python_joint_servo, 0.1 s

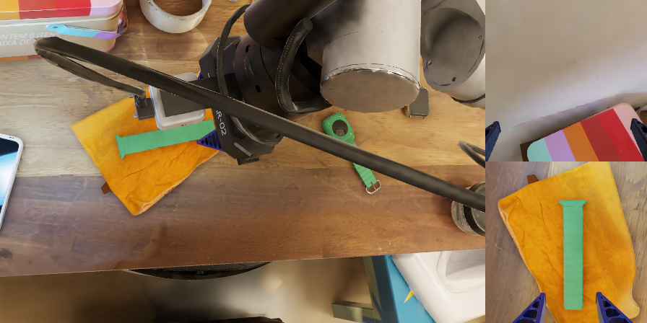R joints -62 -19 56 -95 -59 87 -115, 292 81 78, -8 31 -95, 97 22 -1, 41. L joints -15 46 29 -132 59 88 83, 439 313 322, 79 -23 -57, -28 -96 0, 103. Camera 141 211 699, 16 -27 -95, -5 -96 27
right.servo_j([-1.078, -0.326, 0.978, -1.658, -1.036, 1.523, -2.009])
right.gripper.move(0.041)
left.servo_j([-0.255, 0.810, 0.514, -2.300, 1.035, 1.536, 1.455])
left.gripper.move(0.103)

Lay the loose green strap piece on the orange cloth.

right.servo_j([-1.088, -0.335, 0.992, -1.657, -1.043, 1.515, -2.002])
right.gripper.move(0.040)
